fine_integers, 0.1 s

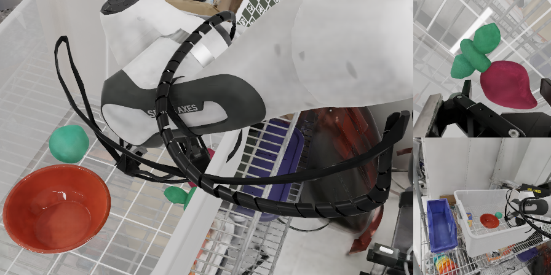R 652 -179 33, -29 -5 -95, 67 -72 -17, 86. Camera 407 385 845, 25 -59 -76, -92 -39 0
65196,-17858,3285,-28196,-11432,4513,8555

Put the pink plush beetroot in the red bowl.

65852,-18215,2382,-28346,-11470,4338,4459
